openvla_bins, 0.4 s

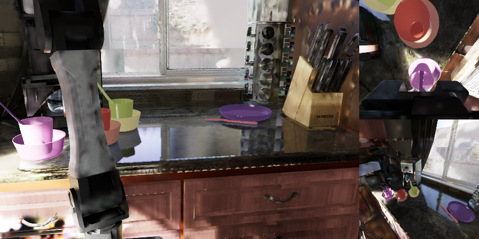R -359 -24 746, -4 93 37, 47 34 -81, 22. Camera 298, 0 -96 -27

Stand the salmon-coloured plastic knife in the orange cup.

165 63 154 183 122 125 77
